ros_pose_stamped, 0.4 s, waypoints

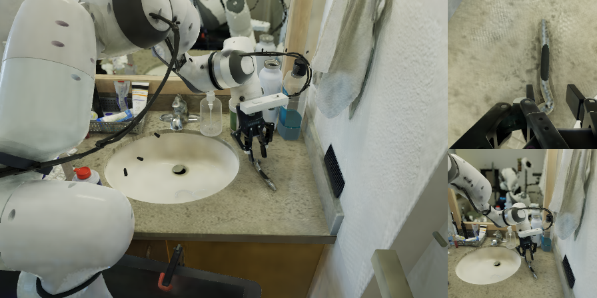R 565 -237 48, -39 -30 -87, -62 79 1, 40. Camera -206 -287 714, 75 15 -64, 21 -98 1
pose: {position: {x: 0.5650, y: -0.2368, z: 0.0485}, orientation: {x: 0.316, y: -0.914, z: 0.079, w: 0.242}}
gripper: {position: 0.0402}

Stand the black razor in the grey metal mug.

pose: {position: {x: 0.5580, y: -0.2466, z: 0.0285}, orientation: {x: 0.314, y: -0.916, z: 0.079, w: 0.238}}
gripper: {position: 0.0400}
